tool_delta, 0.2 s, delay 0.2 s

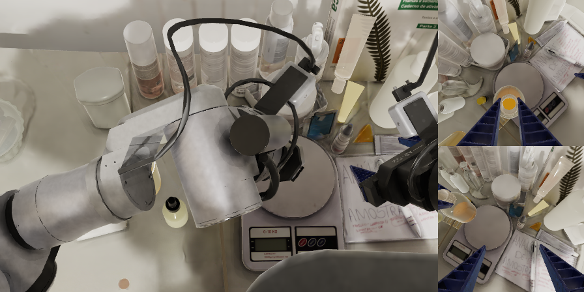R 228 679 262, -32 77 56, 86 -1 50, 85. L 83 681 282, 36 83 42, 77 -1 -64, 26. Camera 865, 0 93 38, 100 0 0

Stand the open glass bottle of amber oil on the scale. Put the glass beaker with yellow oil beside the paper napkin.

R490524488497500503501 L497525547499500504474
